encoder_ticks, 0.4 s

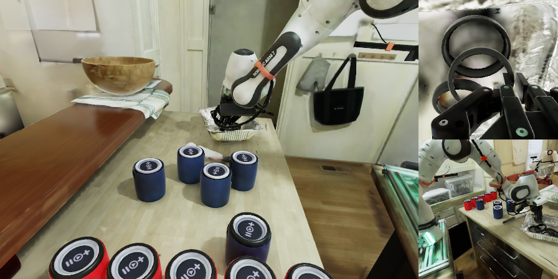R joints -7 46 -10 -97 -5 160 43, 714 -218 39, 25 -20 -95, 78 62 7, 9. Camera 372 624 440, 38 -80 -45, -89 -45 4
1965,2568,1939,942,1996,3869,2537,9

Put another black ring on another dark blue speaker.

1973,2544,1931,926,1995,3859,2542,0
